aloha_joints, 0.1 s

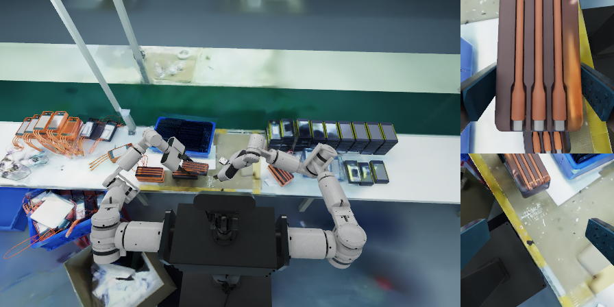R joints -19 94 23 -84 57 83 21, 402 42 207, 26 42 -87, 85 -53 0, 94. L joints -130 -72 133 -83 -66 86 57, 468 231 94, -9 -51 -86, -99 14 1, 68. Camera -181 -25 1349, 51 2 -86, 4 -100 0
[-2.274, -1.258, 2.329, -1.443, -1.153, 1.505, 0.998, 0.72, -0.326, 1.645, 0.395, -1.474, 0.987, 1.443, 0.372, 1.00]

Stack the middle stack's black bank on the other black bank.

[-2.161, -1.123, 2.252, -1.567, -1.112, 1.472, 0.933, 0.28, -0.326, 1.645, 0.395, -1.474, 0.987, 1.443, 0.372, 1.00]
